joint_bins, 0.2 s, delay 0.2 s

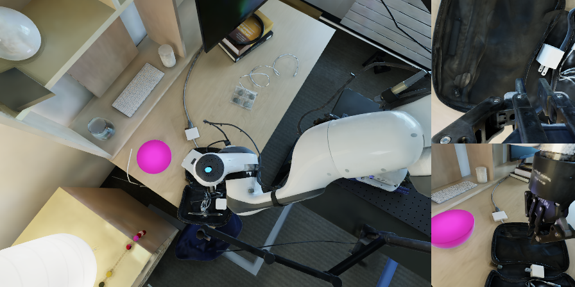R joints 42 38 -5 -103 2 143 -6, 525 397 113, 3 1 -100, -66 75 -1, 18. Camera 476 444 967, 11 -20 -97, -86 -52 1

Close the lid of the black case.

124 128 126 129 129 125 130 83
